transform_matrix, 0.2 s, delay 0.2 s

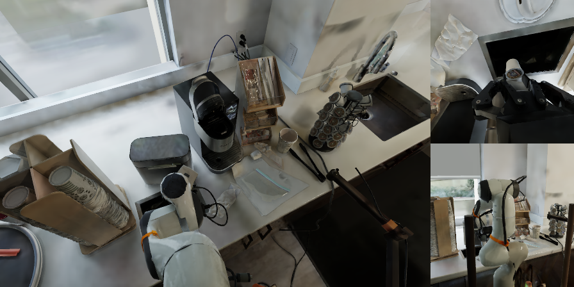R 570 -93 87, 33 -6 -94, 21 98 0, 49. Camera 197 -61 958, 51 -27 -82, -47 -89 0
matrix: -0.922 0.207 0.327 0.570 0.197 0.978 -0.065 -0.093 -0.333 0.005 -0.943 0.087; gripper: 0.049

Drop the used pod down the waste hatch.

matrix: -0.918 0.219 0.332 0.571 0.205 0.976 -0.075 -0.093 -0.340 0.000 -0.940 0.089; gripper: 0.038
